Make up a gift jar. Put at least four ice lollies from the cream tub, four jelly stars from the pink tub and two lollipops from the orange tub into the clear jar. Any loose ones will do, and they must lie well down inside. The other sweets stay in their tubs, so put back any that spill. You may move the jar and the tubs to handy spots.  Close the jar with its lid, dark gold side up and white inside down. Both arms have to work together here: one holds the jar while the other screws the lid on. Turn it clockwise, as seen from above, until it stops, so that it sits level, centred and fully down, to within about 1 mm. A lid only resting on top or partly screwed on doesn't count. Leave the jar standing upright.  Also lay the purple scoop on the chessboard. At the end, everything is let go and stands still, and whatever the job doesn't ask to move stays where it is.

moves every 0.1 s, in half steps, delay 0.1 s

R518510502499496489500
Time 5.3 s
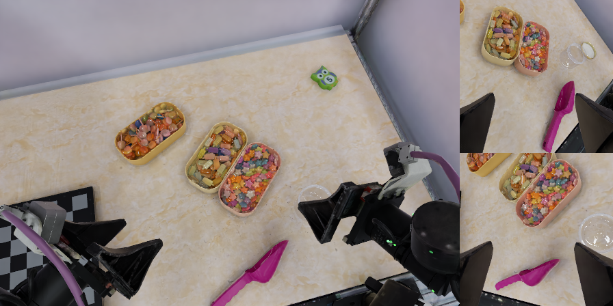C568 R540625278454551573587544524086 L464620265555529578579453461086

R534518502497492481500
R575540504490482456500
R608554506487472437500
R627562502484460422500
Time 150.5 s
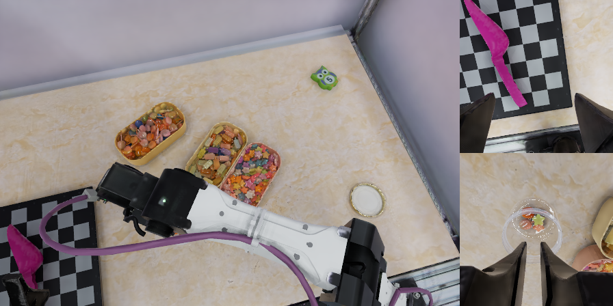C568 R468660276466593513536500593016 L411640242496578562600499508085

R613494585491540485508
R630498608491550487500
R631502611490554489500
R625506603490552489500
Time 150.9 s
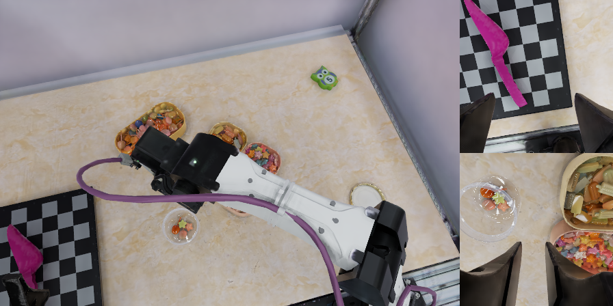C568 R483658289474595515552501585025 L411640242496578562600499508085

R621510596490552489500
R619512593489550487500
R623512594489552487500
R623512596489552487500
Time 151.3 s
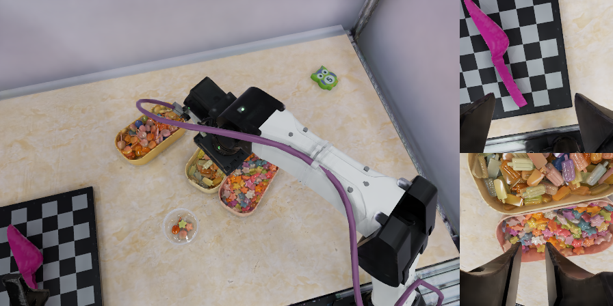C568 R502658307481597517572502569025 L411640242496578562600499508085

R593536574490542489500
R559564554492530492500
R526572521490516491500
R503568503490508491500
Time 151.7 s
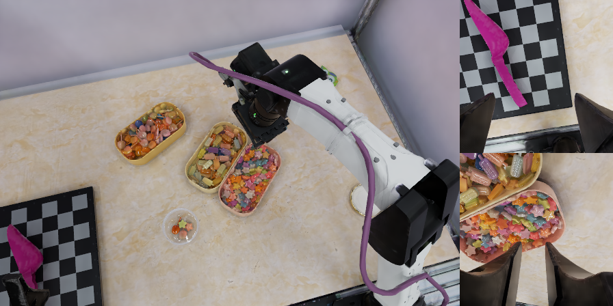C568 R518659320486597519585502553025 L411640242496578562600499508085

R496550501492506492500
R493538502493506494500
R496536501493506494500
R496536501493506494500
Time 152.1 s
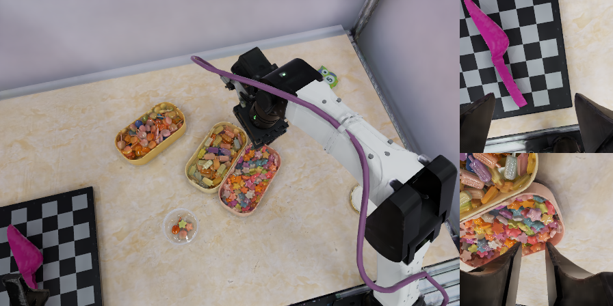C568 R519662320487598518586502552025 L411640242496578562600499508085

R496532501495504495500
R498516501
hold
R498494501
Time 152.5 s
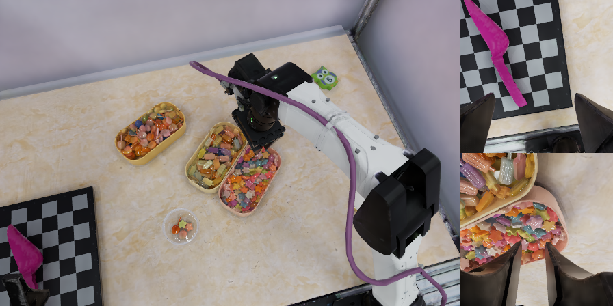C568 R518667320490598514587502550025 L411640242496578562600499508085

R498494501
R498494501
R500494502
R500494502
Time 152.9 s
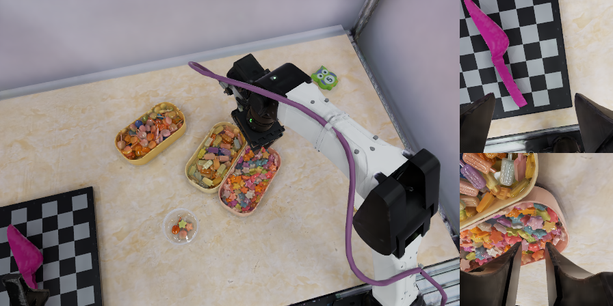C568 R518667320490598515587501550025 L411640242496578562600499508085

R500494502
R500494502
R500494502
R500494502
R500494500
R500494500
R500494500
R500494500
R500494500
R500494500
R500496500
R501498502
R501502502
R501508502
R501514502
R501520502
R504520499
R505528495
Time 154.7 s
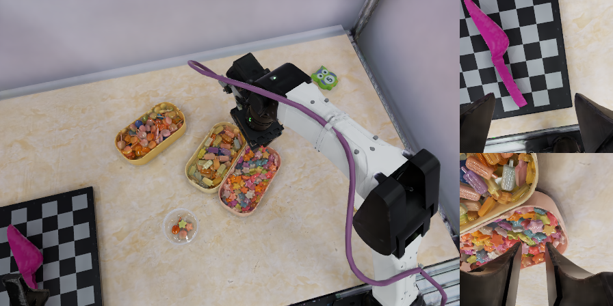C568 R517667321489598517587501550025 L411640242496578562600499508085

R508532492
R509536490
R509532490
R508534492
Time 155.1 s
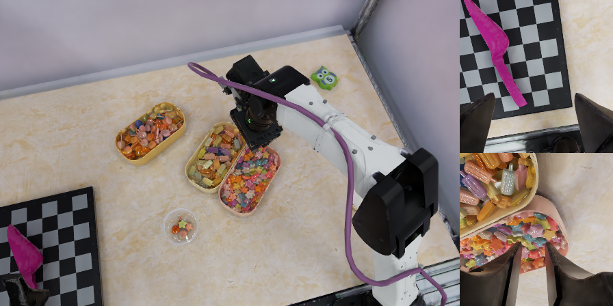C568 R517669321489598517587501550025 L411640242496578562600499508085

R508534492
R508536492
R508532492
R508526492
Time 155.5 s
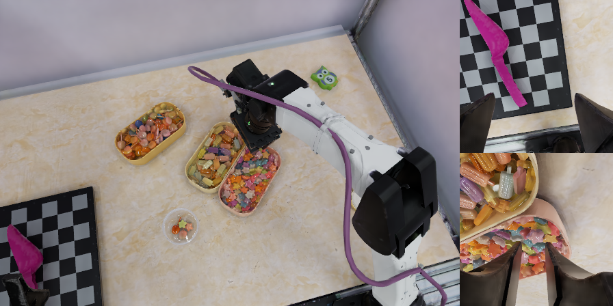C568 R517671321489598517587501550025 L411640242496578562600499508085

R508522492
R511522490
R511522488495500497500
R511522488495500497500
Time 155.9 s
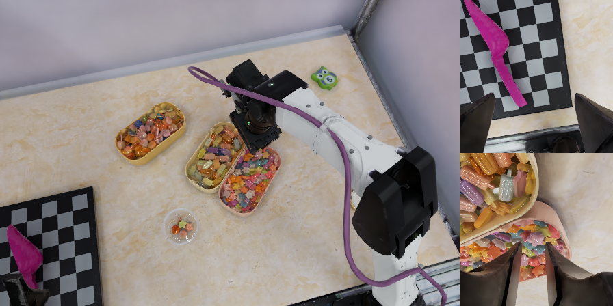C568 R517672321489598518587501550025 L411640242496578562600499508085

R511518490495500497500
R505508497
hold
R502508500
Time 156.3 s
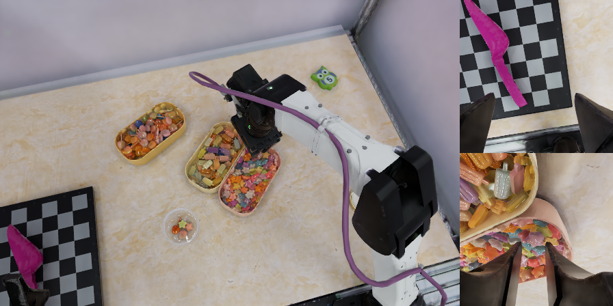C568 R518674320490598516587501550025 L411640242496578562600499508085

R502514500
R502514499
R500516498
R500516500
R498512501
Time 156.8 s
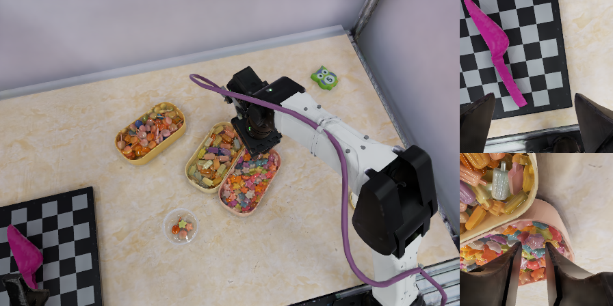C568 R518675319490598515587501550025 L411640242496578562600499508085

R497510503
R495506505
R497506505
R497506505502500500482
